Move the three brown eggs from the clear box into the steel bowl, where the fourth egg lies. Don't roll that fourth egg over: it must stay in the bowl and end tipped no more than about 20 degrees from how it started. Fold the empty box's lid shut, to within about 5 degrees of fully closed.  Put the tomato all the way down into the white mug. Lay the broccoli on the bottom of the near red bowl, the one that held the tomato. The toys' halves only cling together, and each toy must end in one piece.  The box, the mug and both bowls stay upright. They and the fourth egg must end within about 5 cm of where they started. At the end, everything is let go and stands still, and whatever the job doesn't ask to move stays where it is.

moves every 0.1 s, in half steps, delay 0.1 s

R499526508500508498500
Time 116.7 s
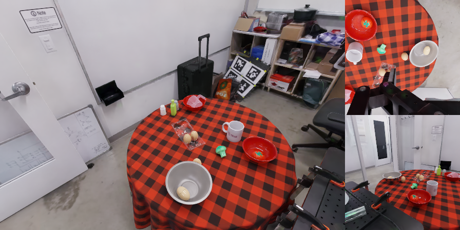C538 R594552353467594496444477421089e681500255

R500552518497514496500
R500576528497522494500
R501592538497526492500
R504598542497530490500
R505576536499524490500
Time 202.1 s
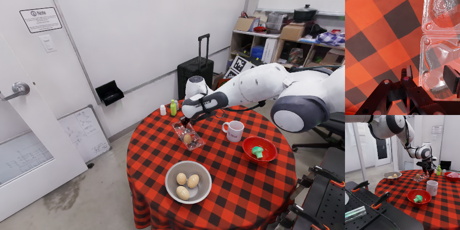C538 R510681447492599515411500454049e583570350

hold
hold
hold
hold
hold
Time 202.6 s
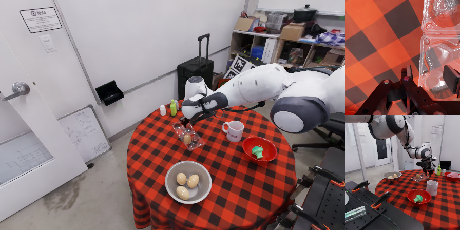C538 R510681447492599515411500454049e583570349

hold
R500498498500500500460
R500498498498500500460
R500498498498500500460
R500498498498500500464
R500498498498500500474
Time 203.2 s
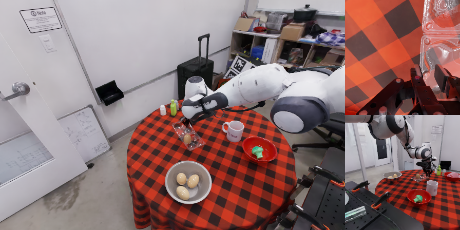C538 R510681447492599516411501454019e583570349

R500498498498500500482
R500498498498500500482
R500498498500500500482
hold
hold
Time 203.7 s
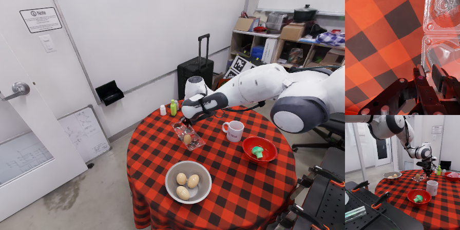C538 R510681447493599515411501454018e583569349

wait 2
R500496498506500503490
R502492498513500506490
R503488494522500511490
R504486487530500514490
R510482481535500518490
R515480476535500518490
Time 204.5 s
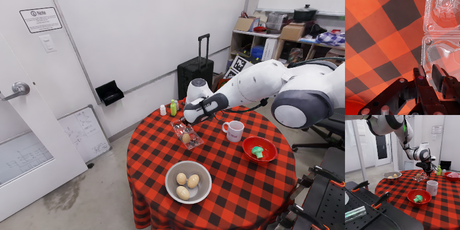C538 R508679449485595529412500453018e581563348

R523478475535500518490
R527478476535502518490
R529478478537504517490
R527478478537504517490
R528480480539504517490
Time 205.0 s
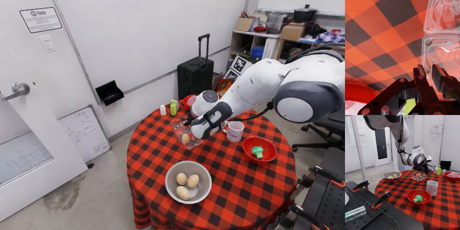C538 R509676446473583549412499453018e577557344

R528480482539504517490
R528480486541504517490
R527482490541502517490
R526486495538502515490
R524488497536502513490
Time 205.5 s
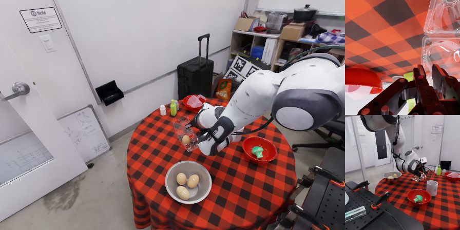C538 R510673442464567565412498453018e573559340

R521490503527502508490
R513492504519502506490
R504492503512498502490
R505490507510498503490
R507490509510498501490
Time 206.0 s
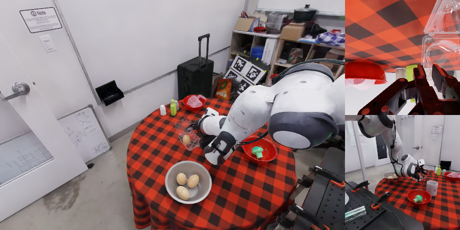C538 R512673441464561570411499455018e570564335

R509490509510498501490
R507496505508498501490e502510502
R504500501
hold
hold
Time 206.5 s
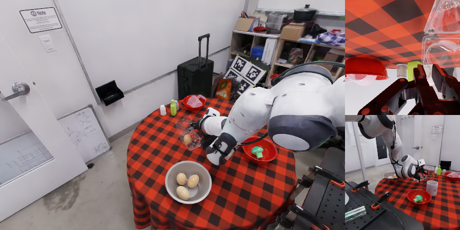C538 R513672442463558572411501454018e570565335

hold
R498496500
hold
hold
hold
hold
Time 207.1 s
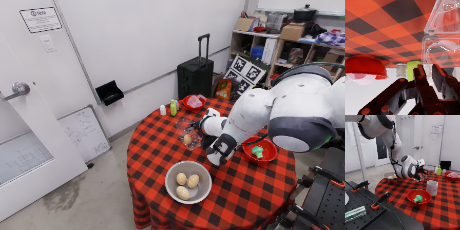C538 R513672442462558572411501454018e570565334

hold
R500498502500500500520
R500498502500500500520
R500498502500500500520
R498498500500500500511
hold
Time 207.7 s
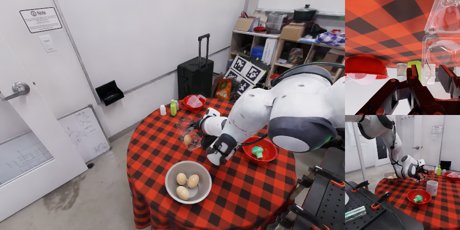C538 R513672442463558573411501454038e570564334

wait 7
R508492487491502495500
R515480474483502492500
R516478472468502484500
R518482469455502478500
R515482474446500473500
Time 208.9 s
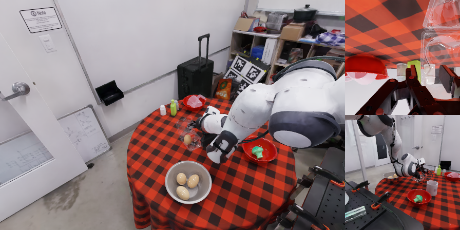C538 R513670441465564568411501454038e571558336

R515482478444500473500
R513484478444498471506
R513490478444496471506
R505494479446494471507
R500494486446492473500
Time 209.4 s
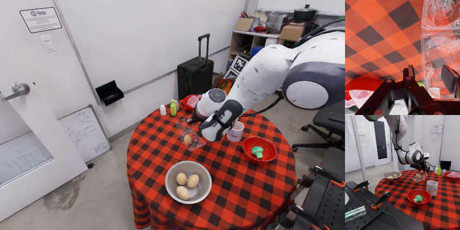C538 R515668440480588543410500457045e579543342

R497498490450492476500
R495500495455490478500
R494510501470490484500
R493520505483490490500
R491532505491492495500
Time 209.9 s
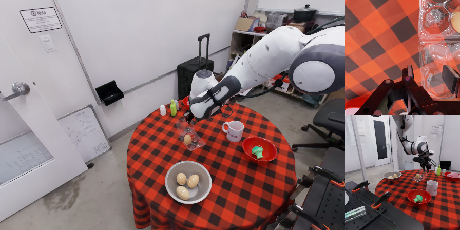C538 R515666440490597521410500457046e584542347

R492538501494492497500
R492536503494492497500
R495530505494492497500
R495520505494494499500
R497514504494494499500
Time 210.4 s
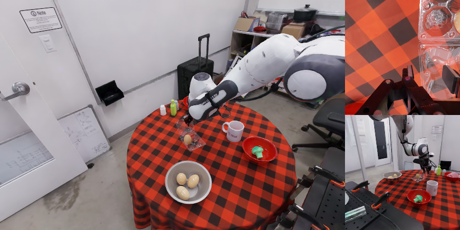C538 R514671440491597521410501456046e583546348

R498508502494494499500
R498506500494494497500
R498504498494492497500
R497504496496492497500
R500504498496494499500
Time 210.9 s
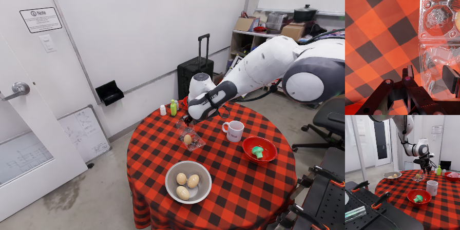C538 R514672440491598519410500455046e584548349

R502504500
R502504502
hold
hold
hold
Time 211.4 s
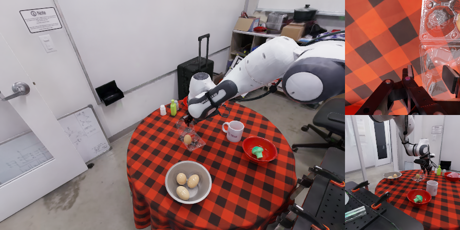C538 R514672441491598518411500454046e584549350

hold
hold
hold
hold
R502498498502500500460
R502498498502500500460
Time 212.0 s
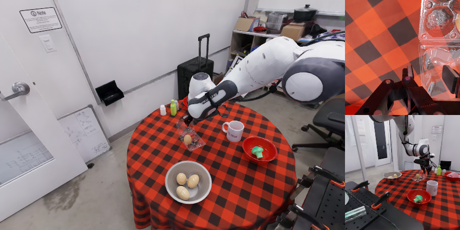C538 R514672441491598518411500454043e584549350

R502498498502500500460
R502498498500500500467
R502498498500500500477
R502498500500500500482
R502498500500500500482
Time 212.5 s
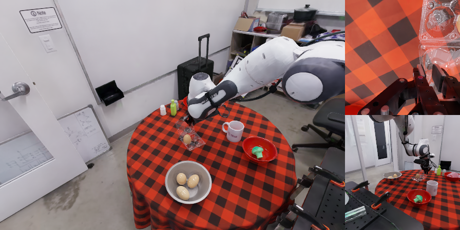C538 R514672441491598518411500454019e584549350

R502498500500500500482
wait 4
R503496496506500503490
R505496493513500506490
R507494489522500511490
R512492484528502514490
R515490478532502516490
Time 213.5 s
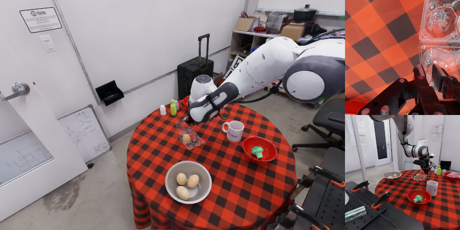C538 R513672441485595526412499452019e583547348

R519486475534504516490
R520486471532506516490
R520486471533506518490
R519488477522506513490
R517490480522506513490
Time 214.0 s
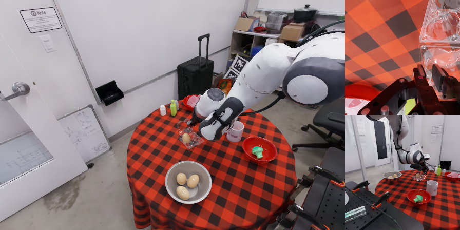C538 R514671438475585546412501452018e579544343

R516490484524506515490
R512490486526506517490
R510498487526504517490
R507502491518504512490
R506504497511504509490
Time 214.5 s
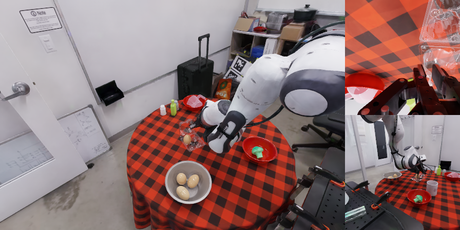C538 R517670434469576558412501452018e574545338

R503502504505504505490
R501500508503504506490
R501500508503504504490
R501500506503504504490
R499502504503504504490
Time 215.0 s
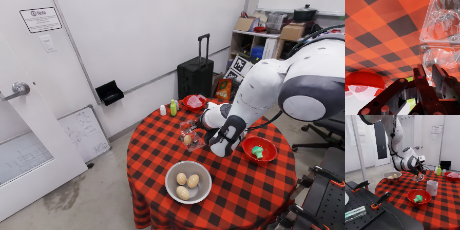C538 R517670435469574559412501453018e573547337

R498502502
R496504501
R496504501
R496502503
R497500504
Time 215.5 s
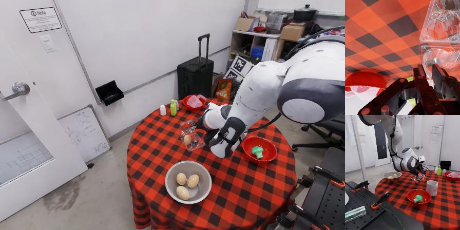C538 R517670434469574560411500454018e573547336

R497498504
R497498504
hold
hold
hold
hold
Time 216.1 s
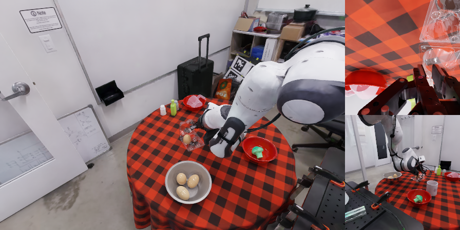C538 R517670435468573560411500454018e572548336

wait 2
R502502500500500500520
R502502500500500500520
R502502500500500500520
R500500500500500500511
hold
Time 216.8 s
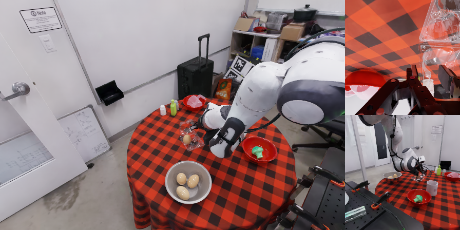C538 R517670435468573560411500454039e572548336

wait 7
R508484487494500497500
R515470474489500493500
R512460452476498487505
R511454430465498480505
R491462416457498477515
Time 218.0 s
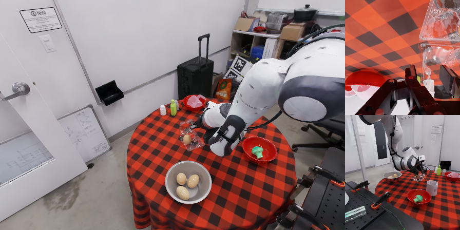C538 R517668433471577556411500454044e573543336

R481472414457496477511
R482482424463496481508
R485494435469494482510
R489502447474494483510
R488504457476494485510
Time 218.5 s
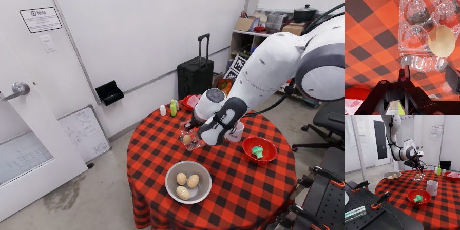C538 R512666423481590539410500456061e576533334

R487502465478492489500
R488498471483492490500
R491496475485492490505
R491494475485494490505
R488494473485494490505
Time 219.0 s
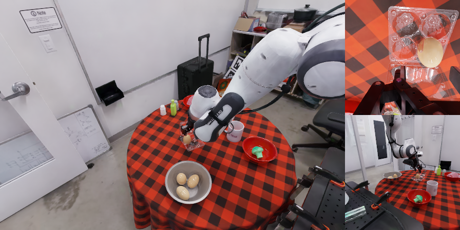C538 R509667419485594531410500456070e576533335

R488496473485492492500
R493496477489494493500
R498496482491494495500
R502496486493494495500
R504496487493494495500
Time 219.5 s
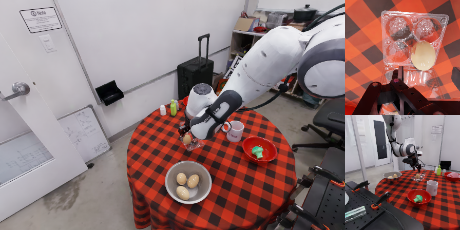C538 R507667417487595527410500456070e576533335

R502496488493494495500
R502496488494494497500
R503494490496494497500
R503492494
R503492496
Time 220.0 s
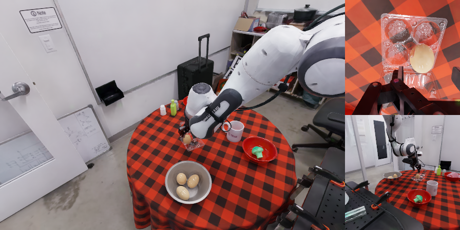C538 R508667416487596525411500454070e577533335

R501494496
R501498496
R503500496
R504502497
R504502497
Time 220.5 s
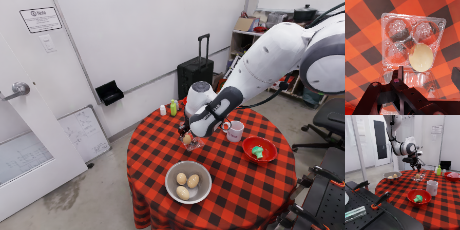C538 R507666416488596524412501453070e577532336

R504502497
R504502497
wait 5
R495508505502506502500
R491520509502512502500
R488536516502516502500
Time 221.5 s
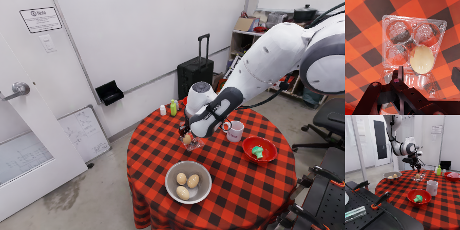C538 R508667416488596524411501454070e577532336

R483552520502518502500
R481548523504516501500
R479550525504512501500
R477548527504510501500
R477546527504508501500
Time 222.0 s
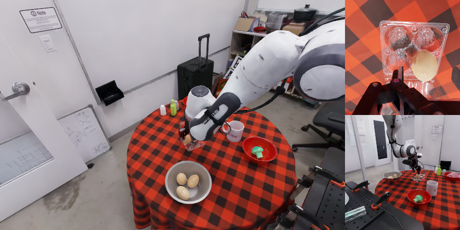C538 R508673416490596524409501458070e576536336

R479542527504508501500
R481534525504506501500
R481530523504506501500
R481530523503506504500
R481532523503506504500
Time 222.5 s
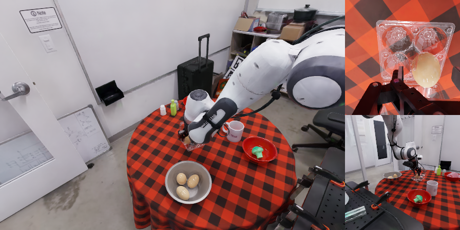C538 R507676417490596525409501458070e575541337

R483534522503506504500
R485530520502506502500
R485526520502506502500
R484520518503506504500
R486518518503506504500
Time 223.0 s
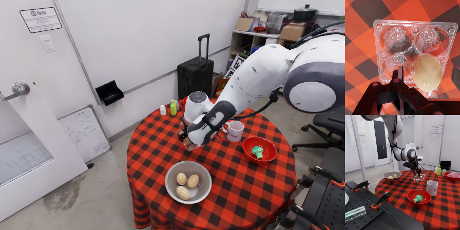C538 R506679418490596525409501458070e574544337

R486516518503506504500
R488516518502506502500
R488514516502506502500
R489510511
R491504505
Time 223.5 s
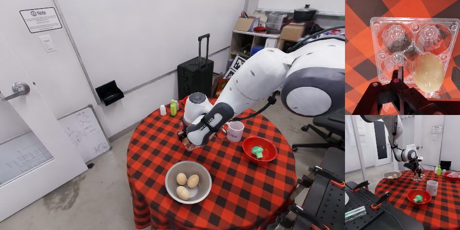C538 R506681420489596526408500461070e574546338

R494498501
R498496498
R502494498
R504496497
R506498497
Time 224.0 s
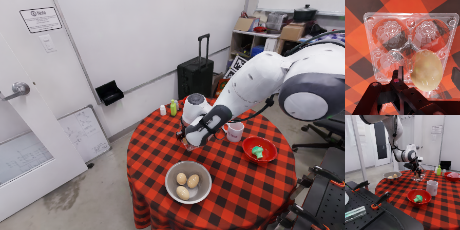C538 R504681421489596527408500461070e573548337

R506498497
R504498497
R504498497
R502496498
R502496498
R502496498
R502496498
R502496498
R502496498
R502498498
R504498497
R504500497
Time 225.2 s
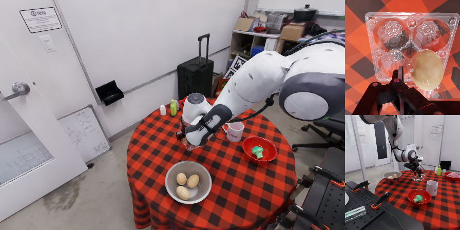C538 R505681421490596526408501461070e573547337

R503500496
R503500496
hold
hold
hold
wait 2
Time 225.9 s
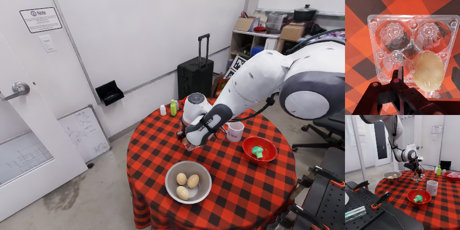C538 R505681420490596526408501461070e573547337

hold
R496502501500498502460
R496502501500498502460
R496502501500498502460
R498500500500498502460
R498500502500500502460
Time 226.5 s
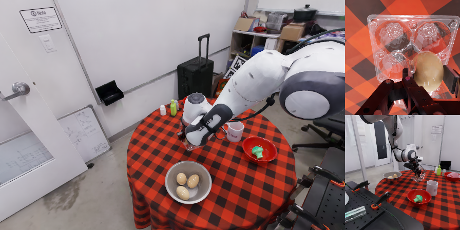C538 R505681420490596526408501461045e573547337

R498500502500500502460
R498500502500500502460
R498500502500500502460
hold
hold
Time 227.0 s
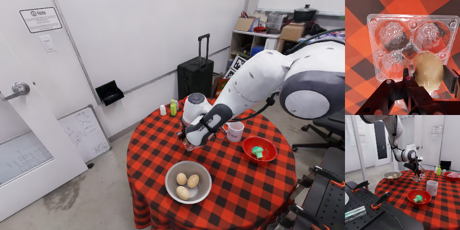C538 R505681420489596526408500461045e573546337

hold
hold
R501468492
R502436482
R503392477
R505356473
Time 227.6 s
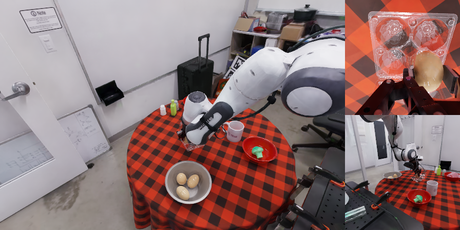C538 R504675420488596526408499461045e574541336

R512358440499492496490
R524374406497486492490
R533422385496482488490
R536460378496482488490
R537486384499482490490
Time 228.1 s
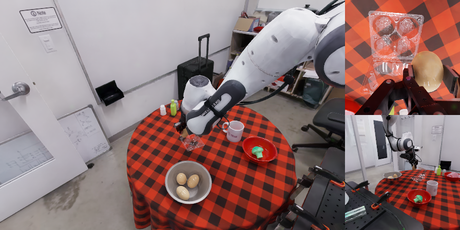C538 R502655406485596524411498454045e578523329

R531496417501486494490
R528498424501484496490
R524494424501484496490
R519492417501482496490
R515490431501486496490
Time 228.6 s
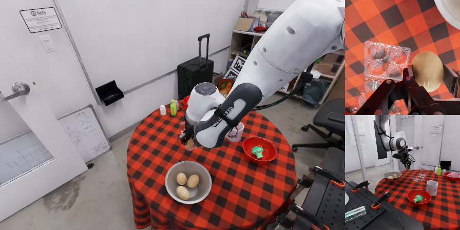C538 R506656389485596522417499445045e579515322

R512490426502486498490
R512490422502484498490
R513492414502482498490
R511492430502486498490
R511492428502484498490
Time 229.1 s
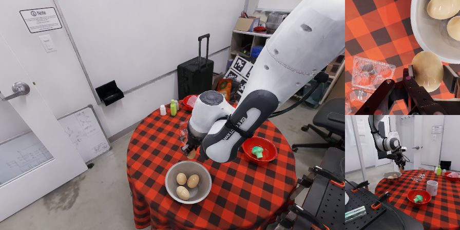C538 R507656373483597520422500437045e580511316

R512490426502484498490
R511492418502482498490
R511492432502486498490
R509492430502486500490
R508494426502484500490
